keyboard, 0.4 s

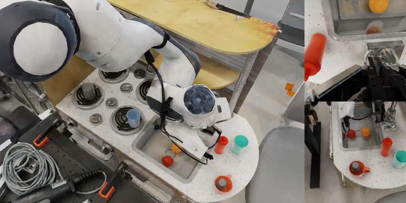R 155 804 467, 13 93 34, -81 -9 58, 8. Camera 896, 0 82 58, 100 0 0

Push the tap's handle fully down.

> x8
